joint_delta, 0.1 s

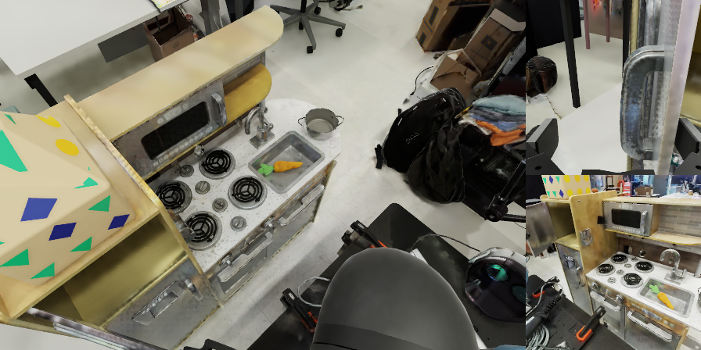R joints -148 -46 142 -260 -83 -2, 355 411 373, 75 61 -26, 63 -78 0, 85. Camera 270 288 1006, 41 -35 -84, -64 -77 0

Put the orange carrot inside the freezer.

R440487558466549483499
